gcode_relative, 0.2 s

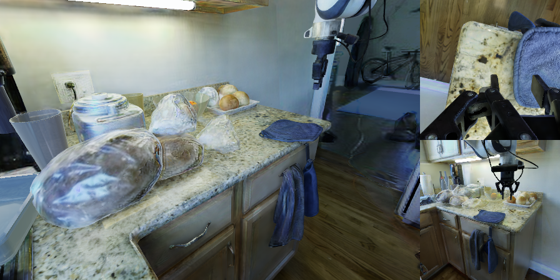R 607 -108 162, -2 -2 -100, -33 94 -1, 44. Camera 159 702 326, 76 -50 -42, -56 -83 -3

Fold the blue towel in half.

G91 G1 X4.0 Y1.3 Z-4.3 A0.4 B0.1 C0.2 S43.9
